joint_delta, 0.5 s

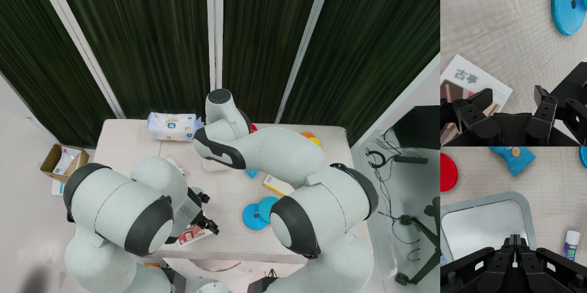R joints 11 15 19 -118 -7 132 80, 512 39 183, 1 0 -100, -100 2 -1, 1. L joints -17 8 -11 -164 -82 146 30, 224 49 23, -23 -52 -82, -32 -75 57, 60. Camera -22 4 1163, 48 3 -88, 8 -100 1

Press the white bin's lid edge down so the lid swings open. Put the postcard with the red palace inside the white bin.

R498482502493508492495499 L518487520477521491520501
